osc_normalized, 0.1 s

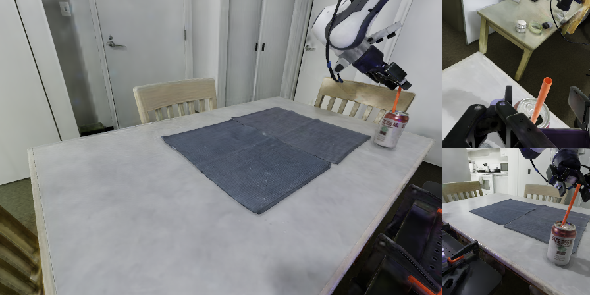R 355 -391 200, -72 -46 -52, -63 75 21, 65. Camera 196 508 319, 66 -59 -47, -64 -76 5

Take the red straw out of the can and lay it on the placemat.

[-0.001, -0.002, -0.004, 0.000, 0.000, 0.000, 0.47]
